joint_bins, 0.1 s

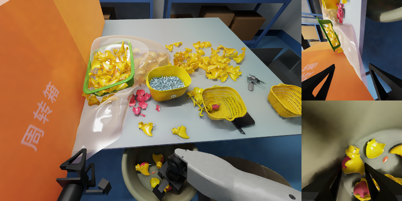R joints -38 -36 83 90 22 -9 73, 367 -64 -162, -31 9 -95, 69 71 -16, 57. L joints -31 -8 9 -125 -92 -11 25, 439 248 44, 92 -1 -38, -38 0 -92, 89. Camera 362 26 520, 57 -2 -82, -2 -100 1

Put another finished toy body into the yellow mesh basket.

125 124 126 139 127 123 134 45 128 128 128 128 128 128 128 252
